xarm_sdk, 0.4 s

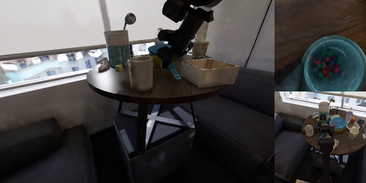R 521 112 51, 52 -1 -85, 19 -97 13, 56. Camera 201 488 175, 74 -48 -47, -57 -82 -6
arm.set_servo_cartesian([521.1, 112.1, 51.1, 171.3, -30.5, 15.4])
arm.set_gripper_position(549)

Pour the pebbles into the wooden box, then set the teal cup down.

arm.set_servo_cartesian([499.6, 101.4, 112.8, 201.3, -32.4, -29.3])
arm.set_gripper_position(423)
